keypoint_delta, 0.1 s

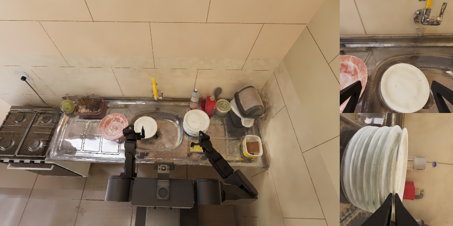R 216 1197 525, -22 24 94, -5 -97 24, 4. L -252 1132 538, 3 37 93, 100 1 -4, 99. Camera 1305, -1 87 50, 100 1 0

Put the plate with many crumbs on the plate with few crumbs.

R492474499493481504494489499
